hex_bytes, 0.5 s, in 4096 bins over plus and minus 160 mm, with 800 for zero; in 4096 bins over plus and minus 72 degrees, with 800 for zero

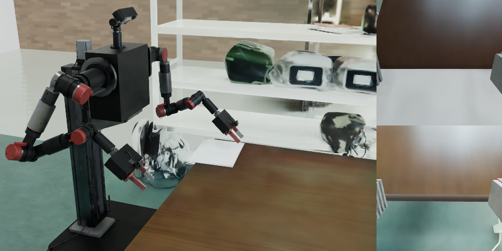R -158 748 1427, 74 63 -24, -32 1 -95, 70. L 259 797 1999, 67 69 -26, -32 -4 -95, 70. Camera 849, 0 34 94, 100 0 0

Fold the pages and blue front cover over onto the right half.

80080080080080080000042173C2C766B94F505000
